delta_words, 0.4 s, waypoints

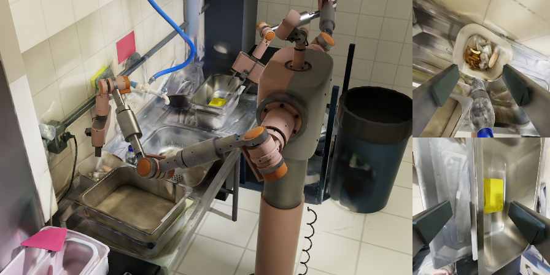R 147 1075 1990, -47 88 -8, -83 -41 37, 78. L -400 1036 1446, -18 97 15, 5 -14 99, 60. Camera 1240, 0 56 83, 100 0 0

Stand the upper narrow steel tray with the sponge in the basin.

R left 2 down 2 near 4 tipaway 1 ccw 2 tipright 1 L up 2 away 1 tipaway 0 close 1
